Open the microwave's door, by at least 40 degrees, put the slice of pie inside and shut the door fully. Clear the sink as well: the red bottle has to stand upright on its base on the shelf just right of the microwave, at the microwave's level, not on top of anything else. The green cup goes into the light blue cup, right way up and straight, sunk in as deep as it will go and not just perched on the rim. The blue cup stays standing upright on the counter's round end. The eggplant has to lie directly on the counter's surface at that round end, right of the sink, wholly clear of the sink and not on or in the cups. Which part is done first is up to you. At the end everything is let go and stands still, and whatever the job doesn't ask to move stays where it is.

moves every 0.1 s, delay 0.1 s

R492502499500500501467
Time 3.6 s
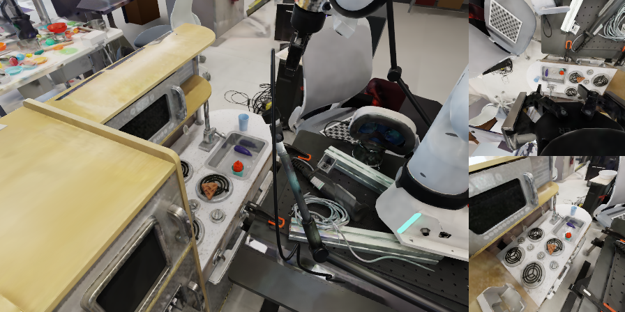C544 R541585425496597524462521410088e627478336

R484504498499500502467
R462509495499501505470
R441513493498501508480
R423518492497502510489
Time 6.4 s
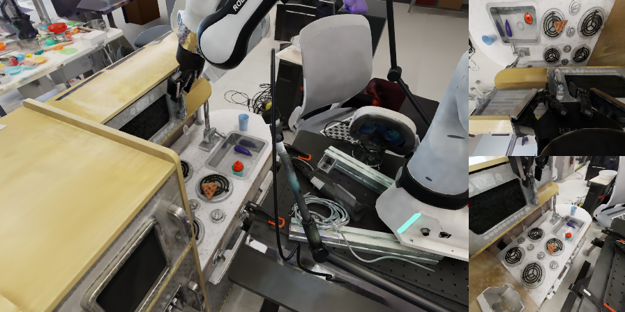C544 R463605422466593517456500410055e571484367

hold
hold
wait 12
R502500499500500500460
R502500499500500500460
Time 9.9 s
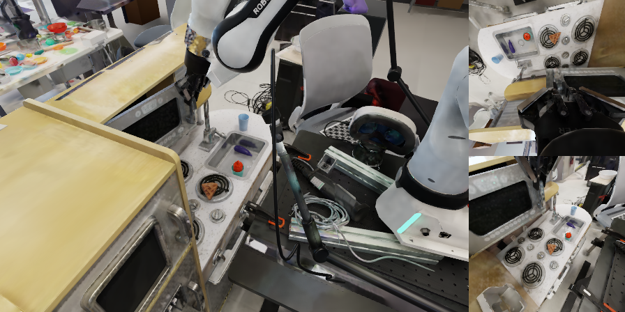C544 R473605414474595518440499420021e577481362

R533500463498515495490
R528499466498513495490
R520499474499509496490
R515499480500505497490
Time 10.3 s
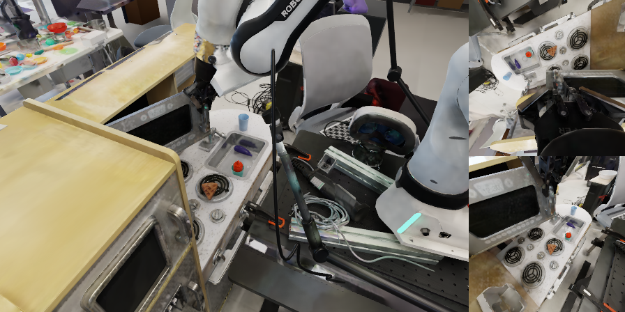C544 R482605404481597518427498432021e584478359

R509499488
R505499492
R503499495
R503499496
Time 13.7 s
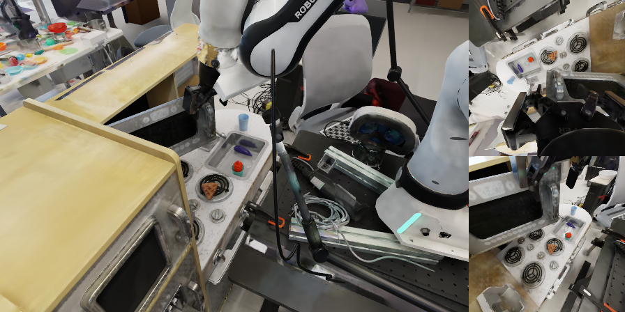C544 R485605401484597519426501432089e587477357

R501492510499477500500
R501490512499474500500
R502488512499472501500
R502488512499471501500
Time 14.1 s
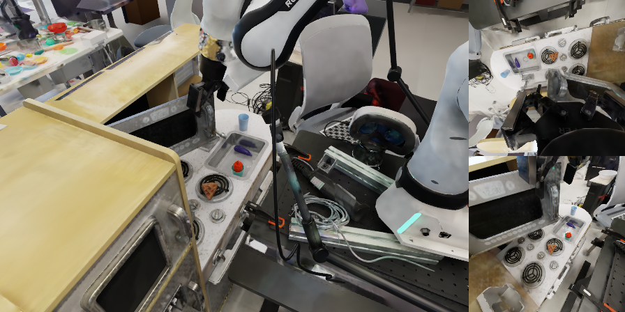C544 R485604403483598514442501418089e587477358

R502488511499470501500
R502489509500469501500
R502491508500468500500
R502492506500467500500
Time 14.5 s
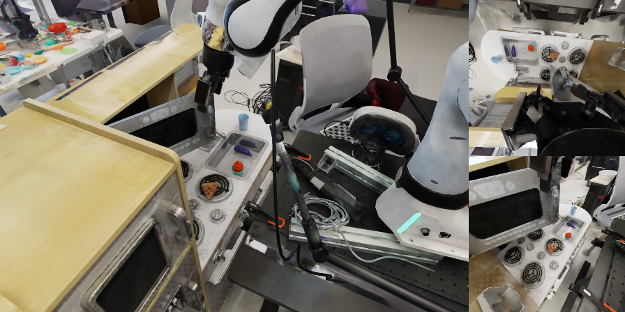C544 R485602407479598507469500405089e587477358

R501493507500466500500
R500494508500465500500
R497496507500463499500
R495498505500461499500
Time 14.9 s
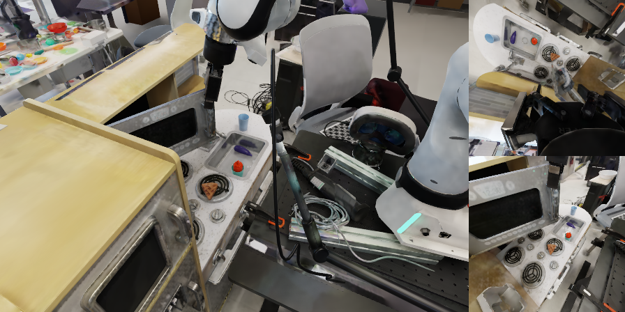C544 R485600408479598500502500400089e587477359

R487499497500458500500
R481500491499455500500
R484501478499459501500
R488501467499463502500
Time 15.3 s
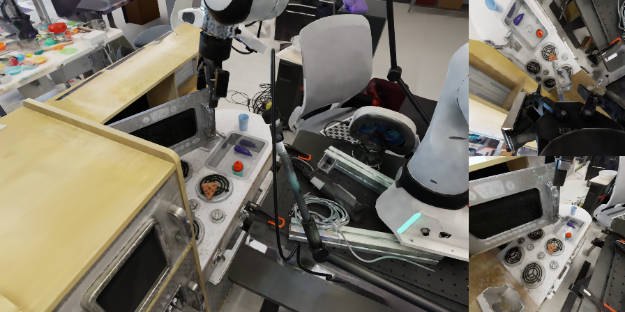C544 R483600406482598491543500410089e585478360

R503502455499478503500
R517500447498490503500
R528499442498499504500
R535495439498503505500
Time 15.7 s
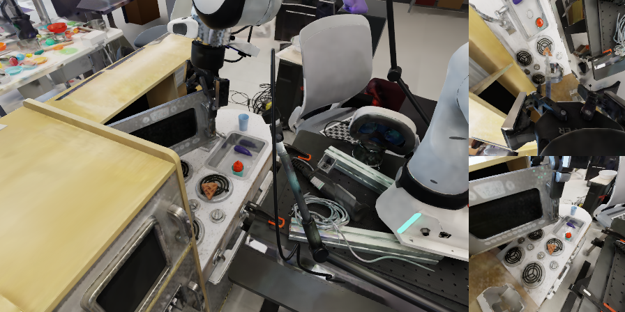C544 R481602394485598486562498422089e584478359

R535493439499505506500
R534492438499506506500
R529492444500506506500
R525493451500506506500
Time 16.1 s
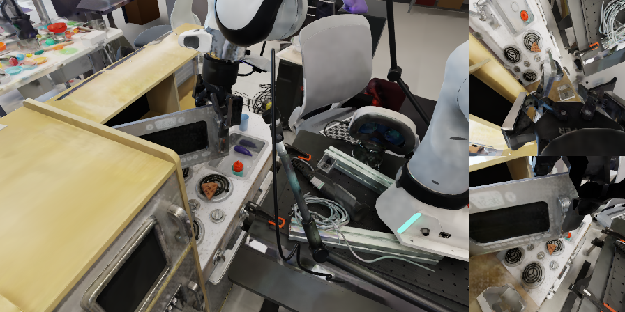C544 R489602377483597484560497420089e593475354

R520494465500505505500
R516495476500505505500
R512496488500504504500
R509497495501503504500
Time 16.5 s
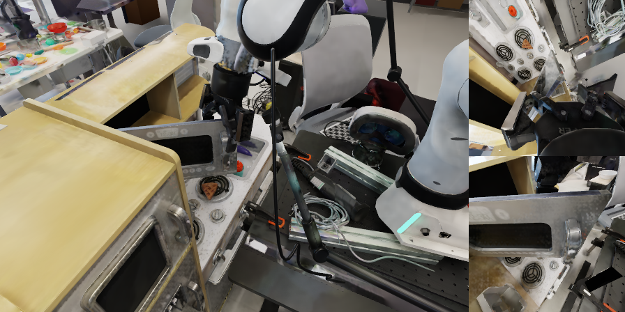C544 R493601366481597483558497418089e600474351

R506497498501502504500
R505497498501502504500
R505497498501502503500
R505497498501502503500
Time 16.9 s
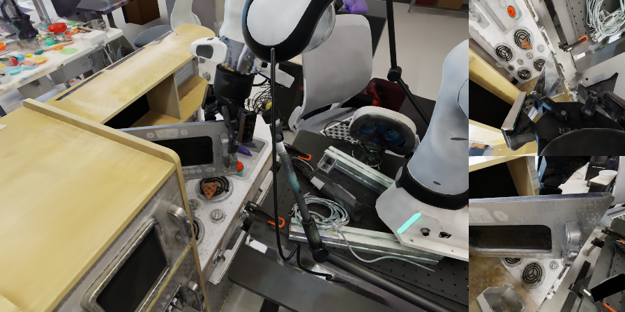C544 R493601365480597484557498418089e602474350

R505497498500501503500
R504497498
R502498499
hold
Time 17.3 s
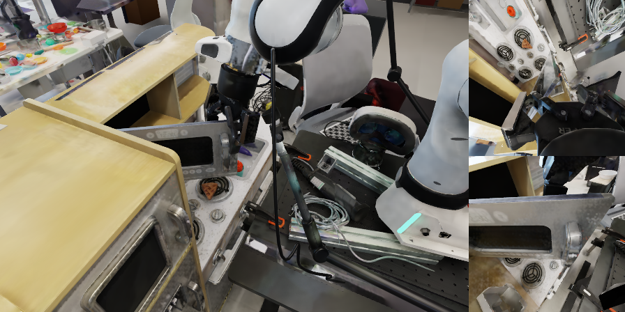C544 R494600365477596484555499417089e604474350

hold
R499501501
R498502501
R498502501
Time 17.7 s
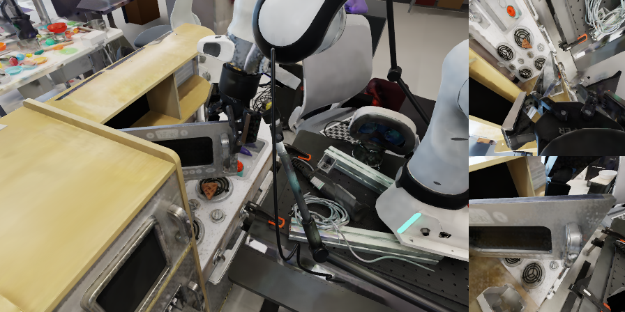C544 R495600364477596484555500417089e605474349

R499502501
R499502502
R499502502
R499502501
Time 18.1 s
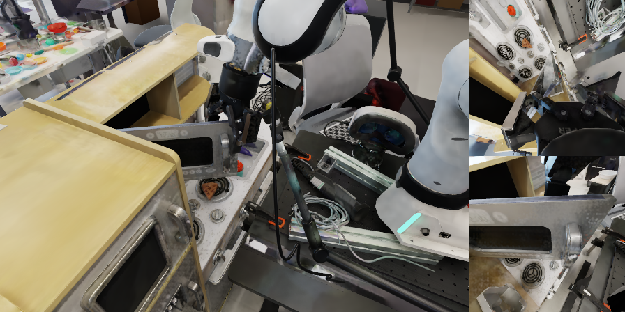C544 R495600364477596484556500417089e605474349

R498502501
R498501500
R498501501
R498500501
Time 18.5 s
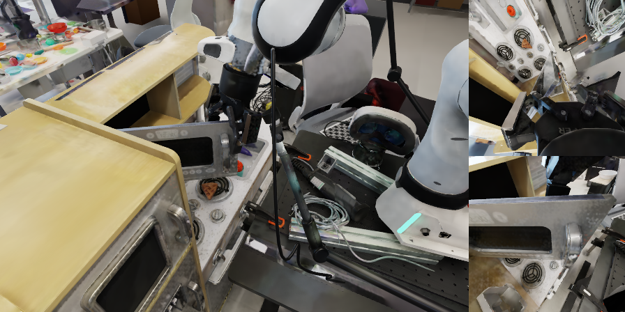C544 R495600365477596484556500417089e605474350

R497499501
R497499500
R498499500
hold
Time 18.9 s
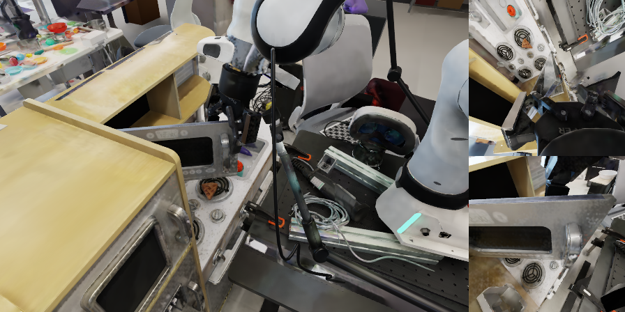C544 R495600365477596484556500417089e605474350

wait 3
R507499502500499500500
R513499505500497501500
R530499513498493502500
R546500519497490504500
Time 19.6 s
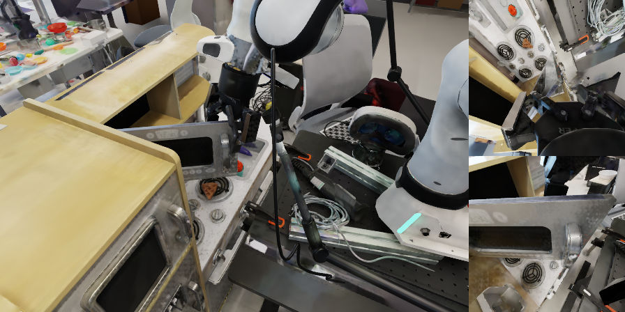C544 R495601366477596484558500418089e605474350

R544508525495488505500
R536515526493488506500
R518524525492489506500
R504531525492490506500
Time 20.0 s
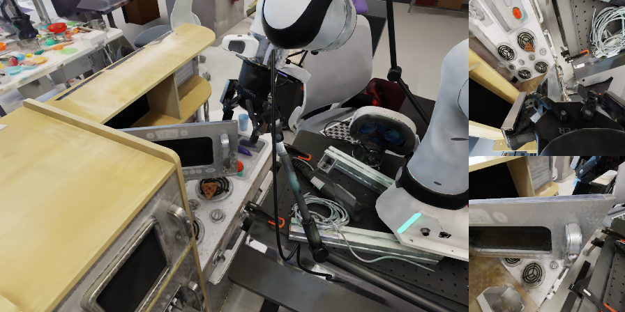C544 R504604376473594478565501424089e607474353

R493539526493490505500
R485543530493490504500
R478549536492489504500
R474554542491489504500
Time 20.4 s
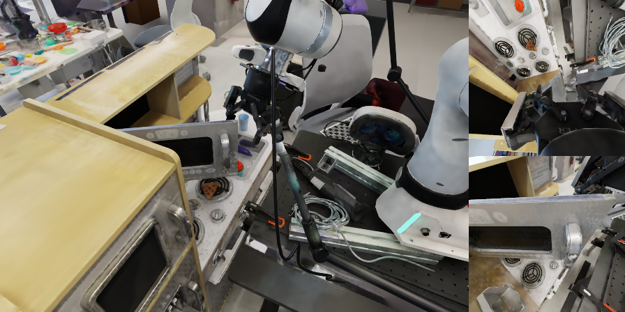C544 R504613384468590469571501430089e595476358

R472561549491488505500
R471566554490487506500
R471572552490488506500
R470575549489488506500
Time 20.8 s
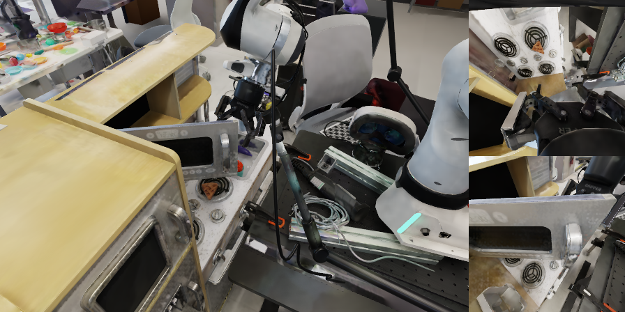C544 R498629398467585459578500438089e570485365

R469579536490490505500
R467581524491491505500
R468576512492493504500
R470569504493495503500
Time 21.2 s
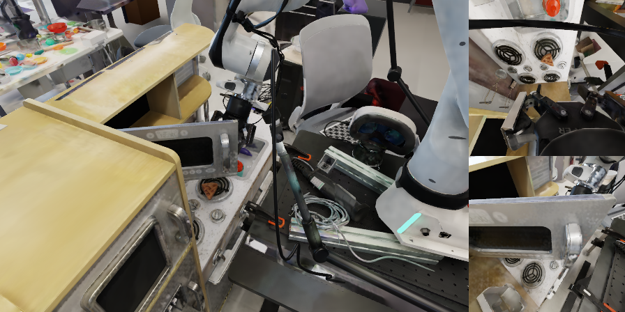C544 R492651410468581451584500445089e550504378

R474555500494496503500e483554533
R477542499495497503500e491543529
R482527501496499503500
R487516504497500502500
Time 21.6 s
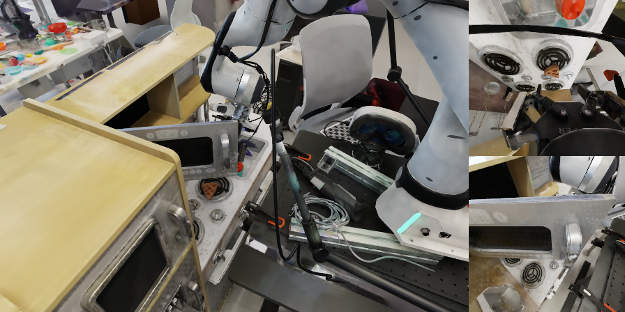C544 R486669410469578446586499449089e543521386

R491506504
R493500501
R494497499
R496496498
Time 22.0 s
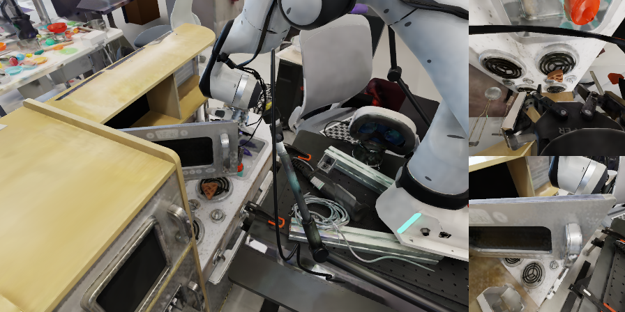C544 R484673411468578446586500449089e542525388

R497496498
R498496498
R499496498
R500497499
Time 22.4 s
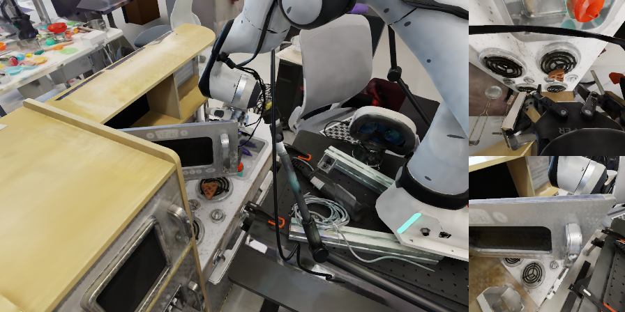C544 R483673411468577445586500450089e542526389

R500497499
R500497499
R500497499
R500497498
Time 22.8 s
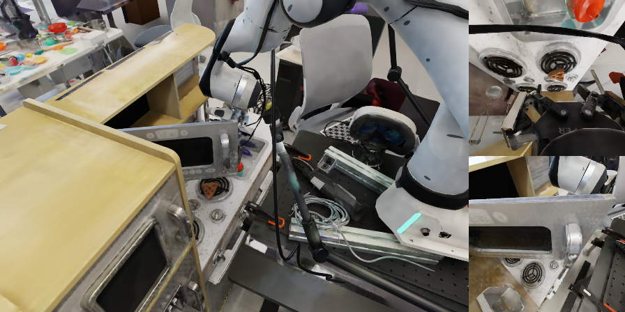C544 R483673411468577444586500449089e543526390

R500497499
R500497499
R500498499
R501498499
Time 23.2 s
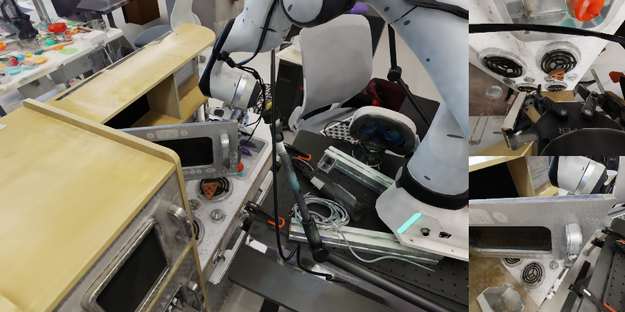C544 R483672411468577444586499449089e543526390

R501499499
R501499498
R502499498
R502499498
R502500498
R502500498
R502499499
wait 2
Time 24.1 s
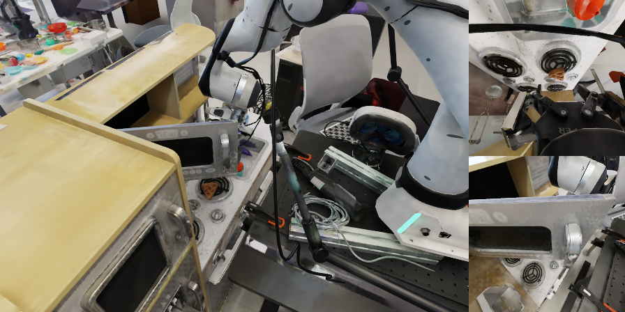C544 R483672411468577444586499449089e543525390

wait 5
R500502499
R499504498
R497508494
R495512491
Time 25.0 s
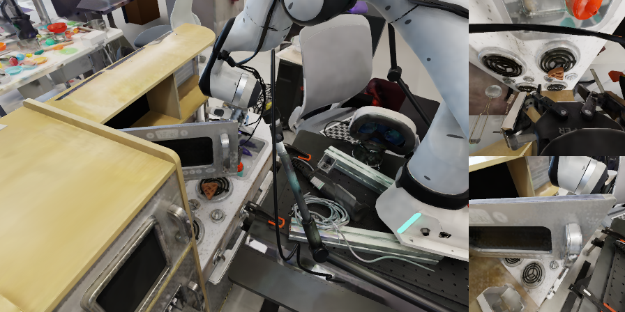C544 R483672411468577444586499449089e543525390

R491522485e497514505
R487531480e495521506
R485537479
R485539481
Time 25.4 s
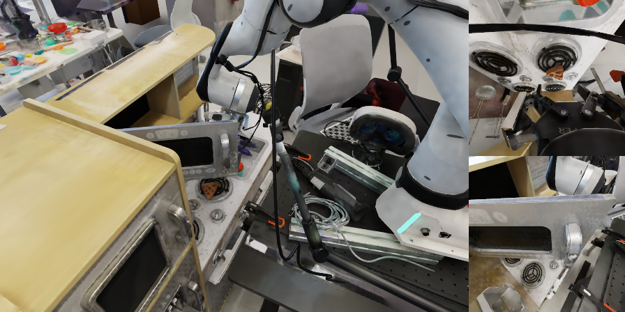C544 R482675405469576443587498451089e542526389

R484534489
R483529496501502503500
R484522502502502503500e500521511
R486517505502502503500e501516511
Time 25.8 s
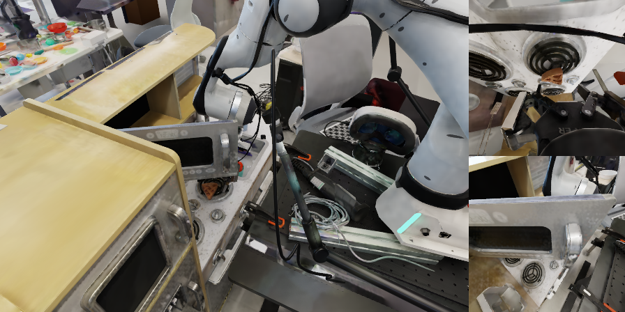C544 R481681399471577443587497451089e540530389

R487513506501502503500
R489511507501502503500
R491511507501502503500
R491511506
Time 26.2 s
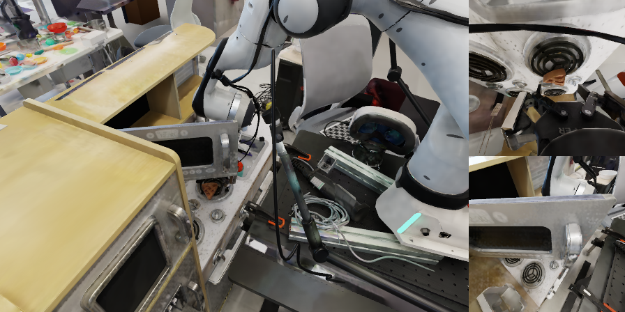C544 R480682399470577443587497450089e540532390

R493510505
R495508503
R497505502
R498502501
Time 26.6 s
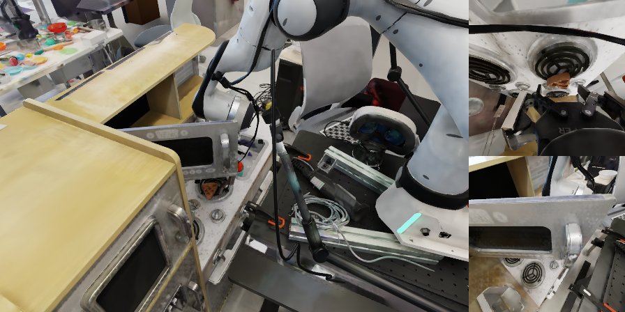C544 R478685401468576444586499449089e541534392

hold
R499498499
R500498499
R501498499
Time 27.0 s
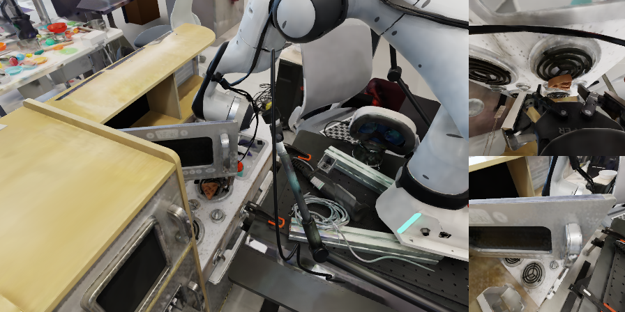C544 R478686401467576444586500449089e541535393

R501498499
R501498499
R501498499
R501498499
R501498499
R502498499
R502498499
R502498499
R502498499
R502498499
R502498499
R501498500
hold
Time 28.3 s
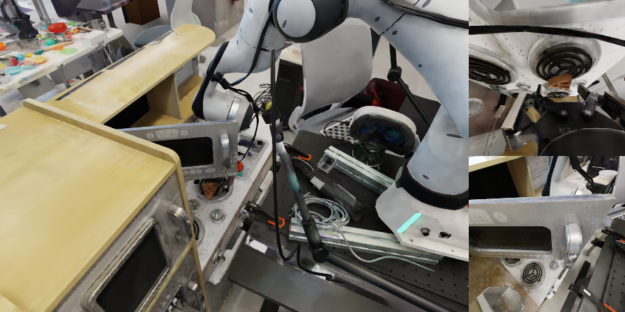C544 R478685400467576444586500449089e541535392

hold
hold
hold
hold
R501501501500500499460
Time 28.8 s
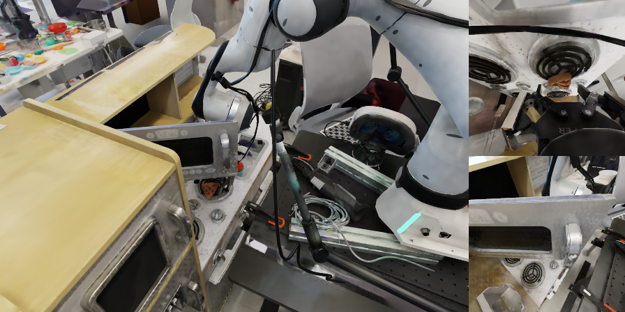C544 R478685400467576444586500449089e541534392

R500501500500500499460
R500501500500500499460
R500501499500500500460
R500501500500500500460
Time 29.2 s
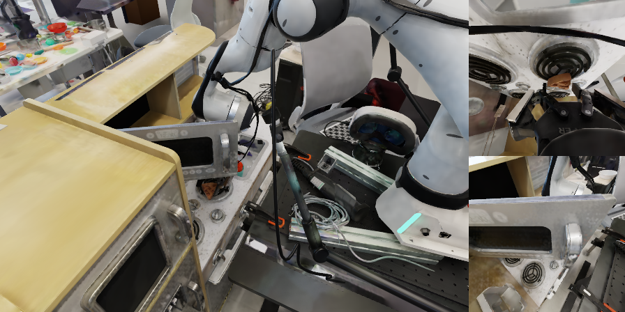C544 R478685401468577444586500449062e540534392

R500501500500500500460
R500501500500500500460
R500501500500500500460
R500501500500500500460
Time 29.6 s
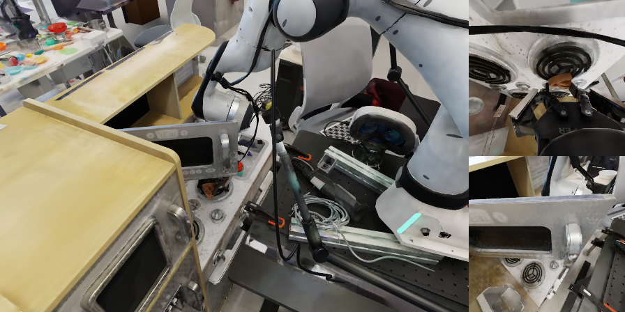C544 R478685401468577444586500450055e540534392

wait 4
R500499500
R501497500
R502492499
R503486499
R507466497500501500490e515467502
R510447496500502500490e523450500
R508426499498513502490
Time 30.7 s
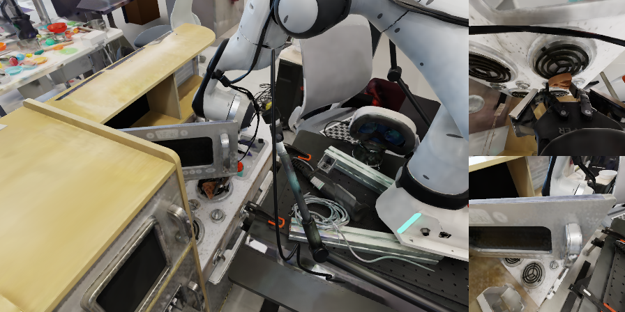C544 R478682400467577445586500449055e542530392

R505411503497523505490
R503405507496533507490
R504405508495538508490
R503409507495539508490
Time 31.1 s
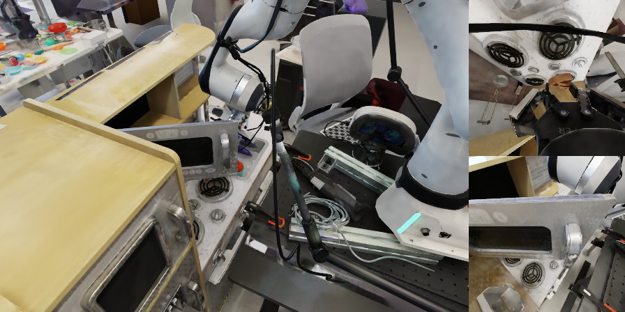C544 R477661404451574453571503430055e550513390

R502413506496539508490
R494423502496536508490
R487432498497534508490
R479445495497531507490
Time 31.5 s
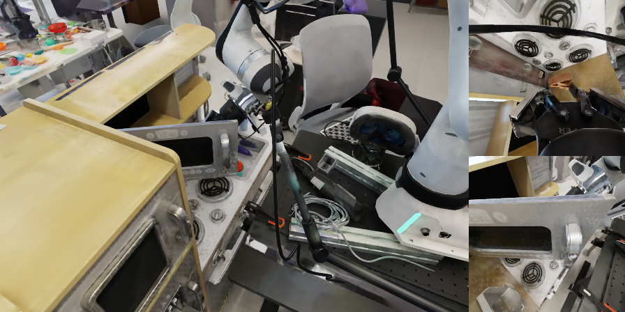C544 R474638407430567476535503407055e562496383

R473455493498528506490
R465465492498526505490
R457471492499524505490
R445477497499520505490e478506477
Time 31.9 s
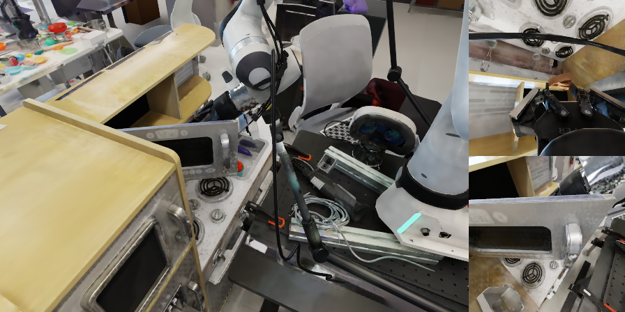C544 R467626405422562497504501400055e566490375

R434482503500516504490
R428491511501510502490
R426501516501505501490
R433510520502503500490e453537493
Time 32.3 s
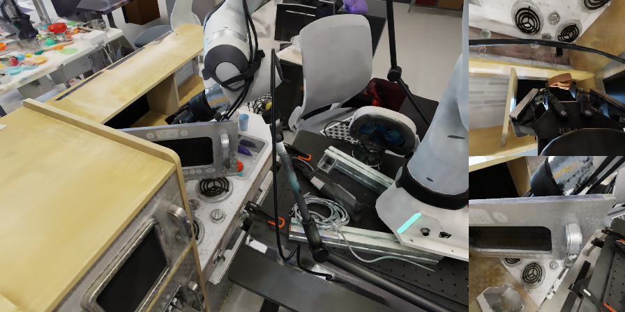C544 R451618402420559509488499401055e560491368

R442515521e454538491
R454519517
R462519511
R471520510
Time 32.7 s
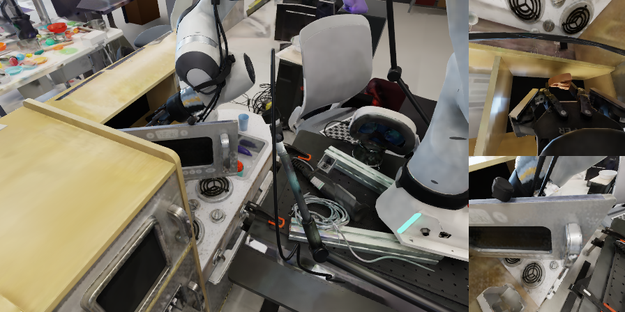C544 R437621405419558511486499401055e551498366

R478520511e474525486
R483519511e476522482
R483516506
R483509501
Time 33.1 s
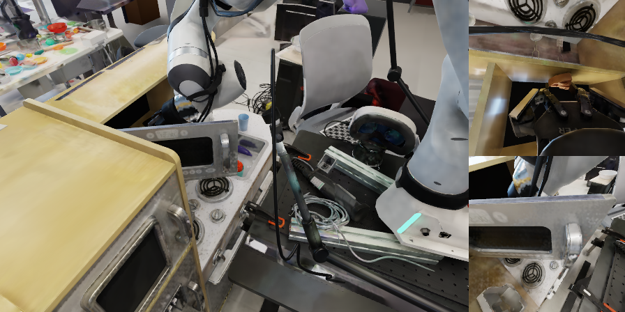C544 R434626407421560513484500401055e545503363

R485507502
R488505504
R489505505
R490505505
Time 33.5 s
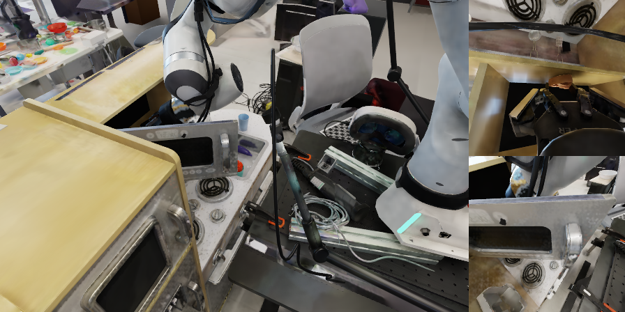C544 R433627406421560513484500401054e543505361

R490505504
R491504504
R493504502
R496503500
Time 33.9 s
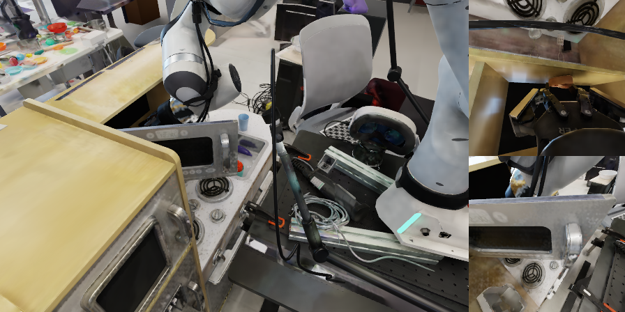C544 R431628408420559512486500401054e542506361

R499503499
R501503499
R502503498
R502502498
